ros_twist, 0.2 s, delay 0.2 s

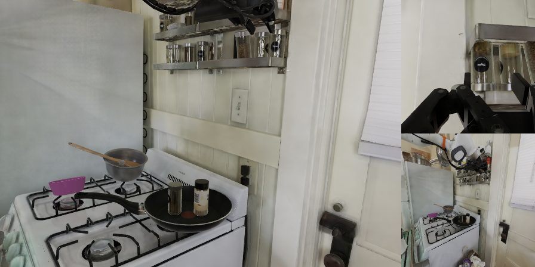R 670 -165 597, 86 12 -50, -13 99 0, 52. Camera 77 -629 456, 64 75 -19, 76 -65 4

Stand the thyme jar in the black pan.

twist: {linear: {x: 0.101, y: 0.013, z: -0.057}, angular: {x: 0.00, y: 0.00, z: 0.00}}
gripper: {position: 0.052}
